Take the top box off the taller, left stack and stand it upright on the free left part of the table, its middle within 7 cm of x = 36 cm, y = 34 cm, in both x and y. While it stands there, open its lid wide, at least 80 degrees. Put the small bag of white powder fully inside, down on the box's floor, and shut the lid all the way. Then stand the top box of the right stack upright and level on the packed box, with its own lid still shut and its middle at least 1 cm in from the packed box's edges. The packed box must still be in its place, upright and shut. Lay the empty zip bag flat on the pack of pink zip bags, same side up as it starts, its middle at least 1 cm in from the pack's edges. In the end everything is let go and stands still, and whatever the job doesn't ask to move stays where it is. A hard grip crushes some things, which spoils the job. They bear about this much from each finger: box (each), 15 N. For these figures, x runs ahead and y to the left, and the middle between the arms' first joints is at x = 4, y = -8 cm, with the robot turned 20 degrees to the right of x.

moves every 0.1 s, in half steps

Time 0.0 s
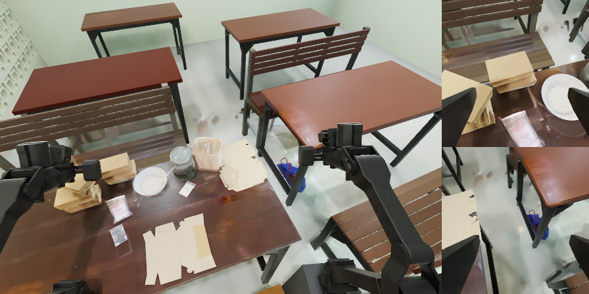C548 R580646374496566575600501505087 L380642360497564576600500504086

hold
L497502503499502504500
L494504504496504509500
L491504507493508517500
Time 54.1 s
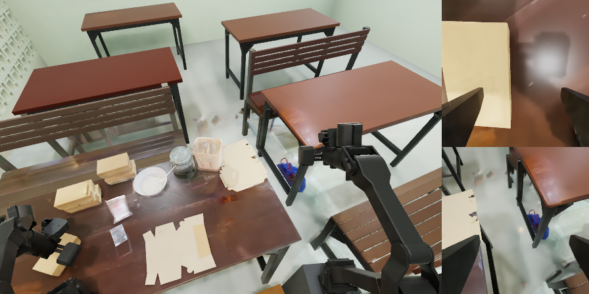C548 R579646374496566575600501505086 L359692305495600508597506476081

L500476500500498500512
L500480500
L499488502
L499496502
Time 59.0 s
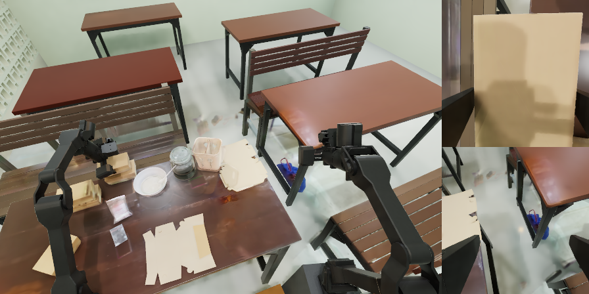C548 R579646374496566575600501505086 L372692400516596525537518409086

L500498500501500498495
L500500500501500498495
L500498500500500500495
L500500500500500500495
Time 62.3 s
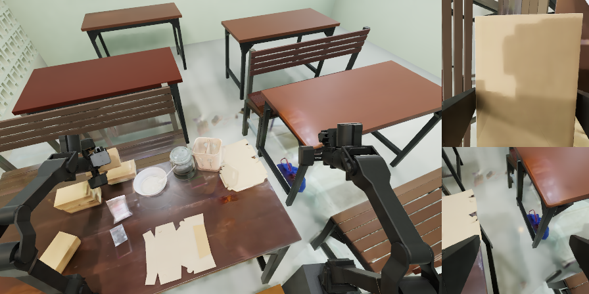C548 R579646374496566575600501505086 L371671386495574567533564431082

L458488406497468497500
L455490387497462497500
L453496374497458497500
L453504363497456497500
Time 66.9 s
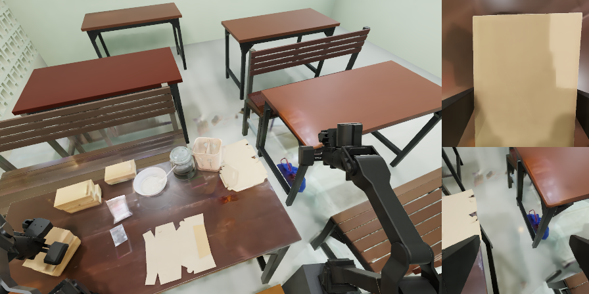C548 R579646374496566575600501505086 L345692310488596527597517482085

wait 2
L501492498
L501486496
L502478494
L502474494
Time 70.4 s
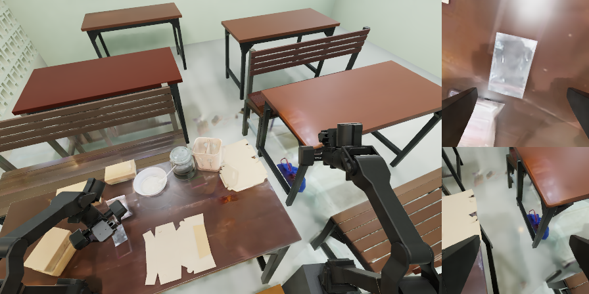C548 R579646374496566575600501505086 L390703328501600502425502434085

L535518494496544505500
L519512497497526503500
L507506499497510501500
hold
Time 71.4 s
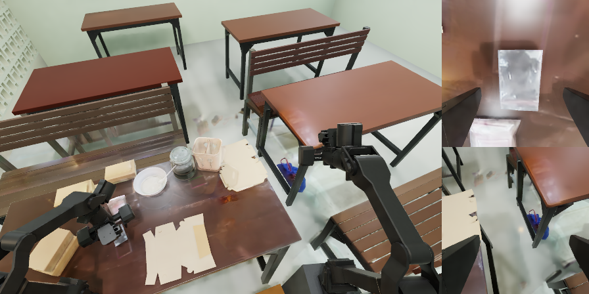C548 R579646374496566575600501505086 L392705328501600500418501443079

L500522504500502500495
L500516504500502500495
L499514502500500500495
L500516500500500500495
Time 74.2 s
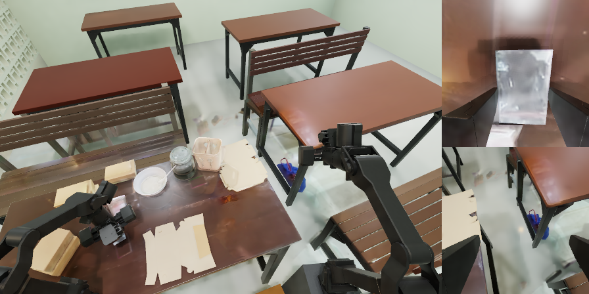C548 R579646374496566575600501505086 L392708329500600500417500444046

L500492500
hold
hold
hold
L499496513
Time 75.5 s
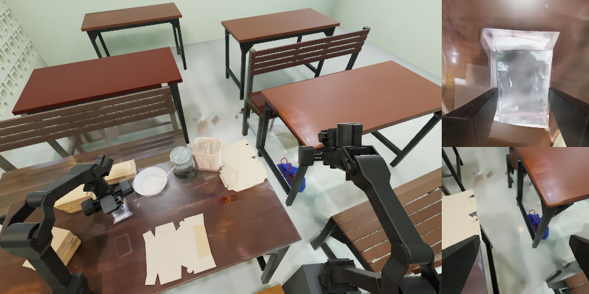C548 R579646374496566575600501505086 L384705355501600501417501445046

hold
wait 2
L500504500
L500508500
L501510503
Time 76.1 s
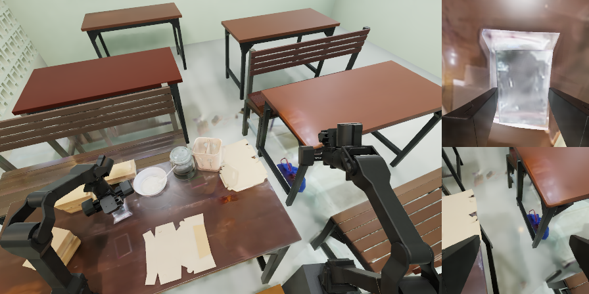C548 R579646374496566575600501505086 L384706355501600501417501445046

L501506503
L500506500
L500508500
L500510500
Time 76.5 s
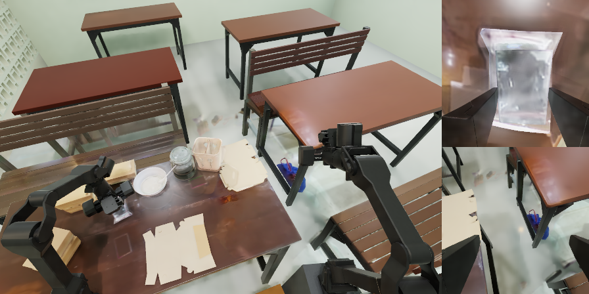C548 R579646374496566575600501505086 L384707355501600501417501445046

L501508503
hold
hold
hold
hold
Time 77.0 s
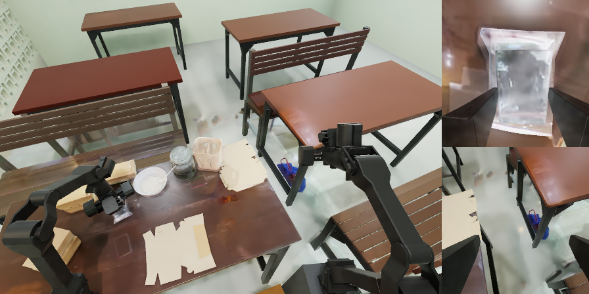C548 R579646374496566575600501505086 L385708356501600501417501445046

L500500500500500500514
L500500500500500500514
L500500500500500500506
hold
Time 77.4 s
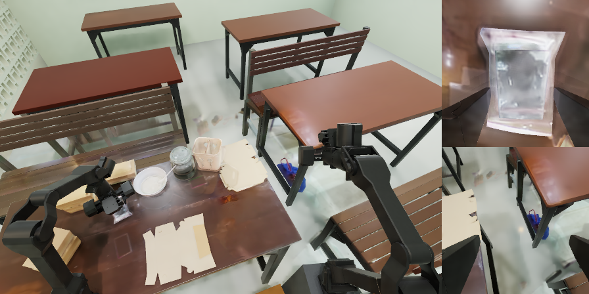C548 R579646374496566575600501505086 L385708356501600501417501445060

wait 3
L500494500
L500488500
L500480500500500500508
L500476500500500500508
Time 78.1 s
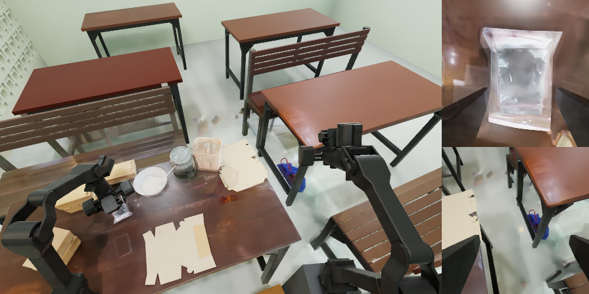C548 R579646374496566575600501505086 L385705356501600501417501445069

L500474500500500500509
L500476500
L500474500500500500516
L500474500500500500514
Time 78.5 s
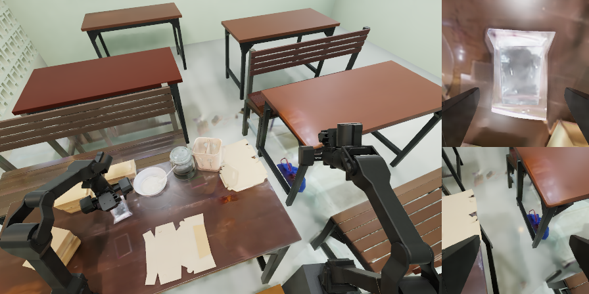C548 R579646374496566575600501505086 L385701356501600500417501445084

L500474500500500500505
L500474500
L500480500
L500484500
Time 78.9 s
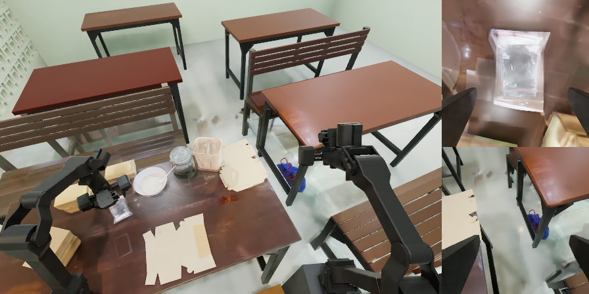C548 R579646374496566575600501505086 L385696356501600500417501445086

L500492500
L500496500
hold
hold
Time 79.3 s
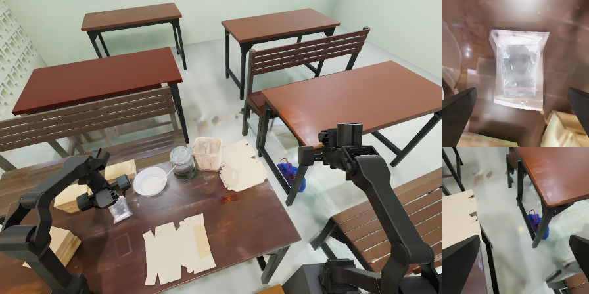C548 R579646374496566575600501505086 L385696356501600500417501445086

hold
hold
hold
hold
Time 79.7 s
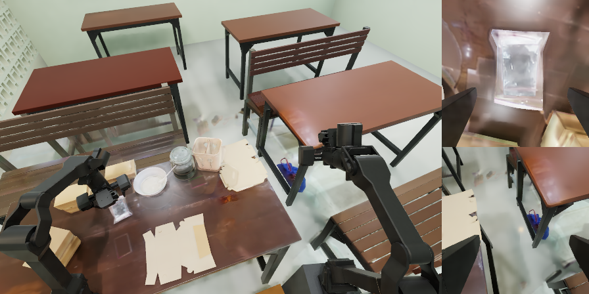C548 R579646374496566575600501505086 L385696356501600500417501445086

hold
hold
hold
hold
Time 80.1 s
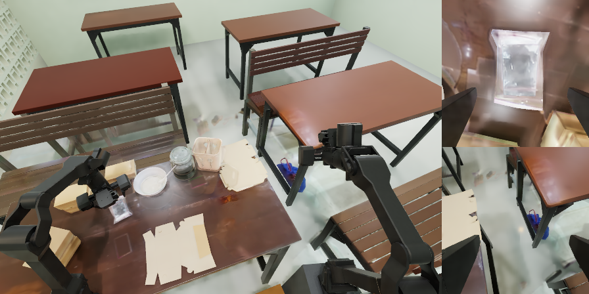C548 R579646374496566575600501505086 L385696356501600500417501445086

hold
hold
hold
hold
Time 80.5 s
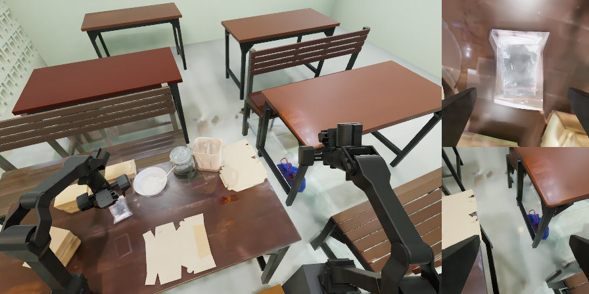C548 R579646374496566575600501505086 L385696356501600500417501445086

done
